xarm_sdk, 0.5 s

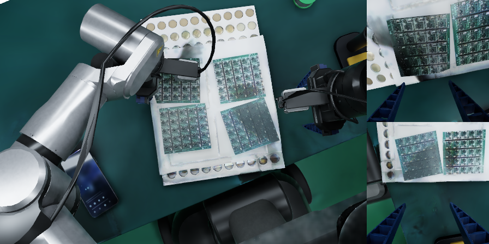R 215 -174 118, 4 20 -98, 97 -24 -1, 79. L 413 116 65, -3 -7 -100, -91 42 -1, 80. Camera 221 106 877, 8 -3 -100, -38 -93 -1
right.set_servo_cartesian([215.2, -173.9, 118.0, -179.7, -11.6, 75.9])
right.set_gripper_position(667)
left.set_servo_cartesian([413.3, 115.9, 65.4, -179.6, -4.6, -115.1])
left.set_gripper_position(670)

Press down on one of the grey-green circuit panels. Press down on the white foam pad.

right.set_servo_cartesian([264.7, -166.7, 94.2, -179.9, -8.5, 76.4])
right.set_gripper_position(675)
left.set_servo_cartesian([419.8, 121.0, 66.0, -179.8, -5.1, -110.3])
left.set_gripper_position(673)
